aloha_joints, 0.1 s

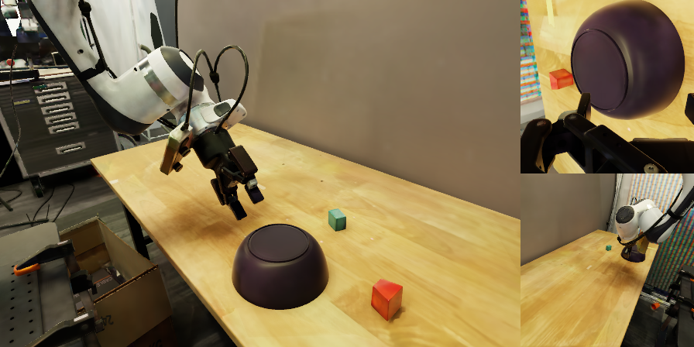R joints 38 29 -30 -128 -51 137 49, 523 -66 86, 7 -72 -69, -5 69 -72, 83. Camera 275 -526 409, 46 78 -43, 84 -54 -6
[0.661, 0.504, -0.518, -2.235, -0.890, 2.384, 0.857, 1.00]

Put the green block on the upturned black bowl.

[0.543, 0.394, -0.493, -2.193, -0.688, 2.420, 0.630, 0.92]
